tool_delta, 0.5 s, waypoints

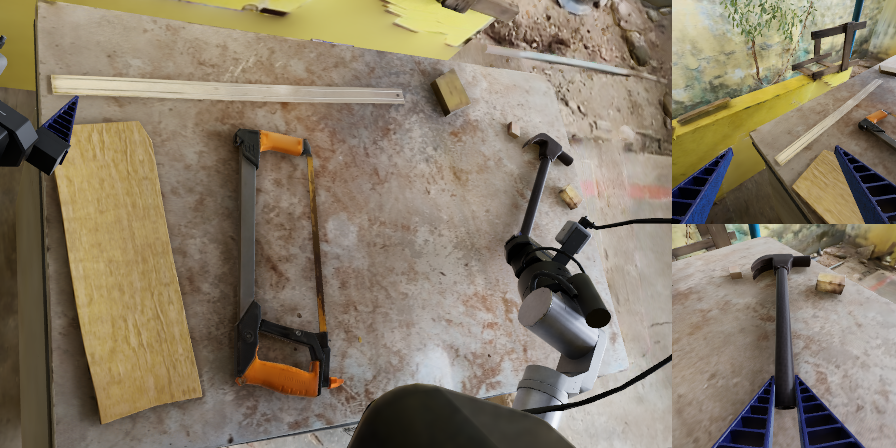R 848 841 390, 37 52 77, 90 -1 -44, 21. L -9 657 379, 43 27 86, 90 1 -44, 103. Camera 861, 44 83 34, 88 -47 0

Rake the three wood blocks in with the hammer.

R519461537497501502479
